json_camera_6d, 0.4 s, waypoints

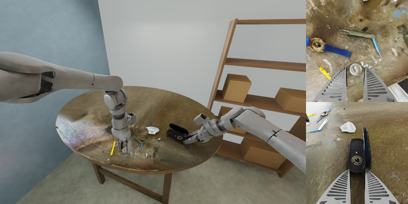R 215 238 777, -50 51 70, 59 -39 71, 41. L -162 272 714, -1 87 50, 81 29 -50, 50. Base. Camera 609, 1 -87 -50
{"right": {"position": [0.215, 0.238, 0.777], "rotation": [-0.638, -0.762, 0.106, 0.589, -0.395, 0.705], "gripper": 0.041}, "left": {"position": [-0.162, 0.272, 0.714], "rotation": [0.581, -0.403, 0.708, 0.814, 0.293, -0.501], "gripper": 0.050}, "base": [0.000, 0.000, 0.000]}

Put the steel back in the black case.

{"right": {"position": [0.215, 0.238, 0.777], "rotation": [-0.638, -0.763, 0.108, 0.589, -0.393, 0.706], "gripper": 0.035}, "left": {"position": [-0.160, 0.272, 0.713], "rotation": [0.580, -0.404, 0.707, 0.814, 0.290, -0.503], "gripper": 0.050}, "base": [0.000, 0.000, 0.000]}
